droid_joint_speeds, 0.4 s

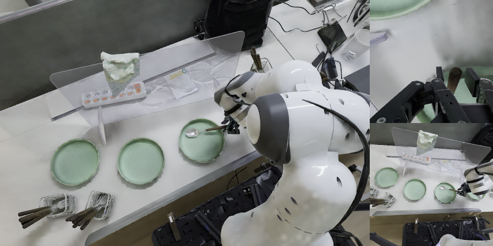R joints -30 22 5 -142 46 156 -139, 405 -166 49, 11 29 -95, -93 36 0, 36. Camera 138 173 1039, 34 -17 -92, -45 -89 0

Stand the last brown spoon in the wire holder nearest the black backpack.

[0.00, 0.00, 0.00, 0.00, 0.00, 0.00, 0.00, 0.64]
